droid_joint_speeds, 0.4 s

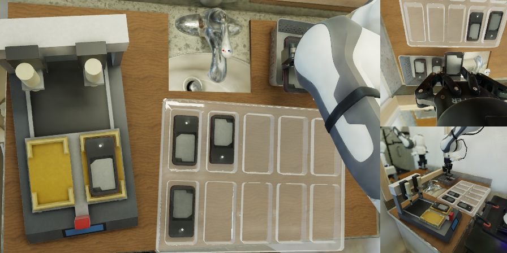R joints -12 29 -2 -102 2 130 -17, 636 -149 150, -1 3 -100, -2 100 3, 54. Camera 435 236 868, 8 -23 -97, 6 -97 23

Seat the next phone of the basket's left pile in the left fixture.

[0.10, -0.31, 0.03, -0.48, -0.03, 0.17, 0.09, 0.84]
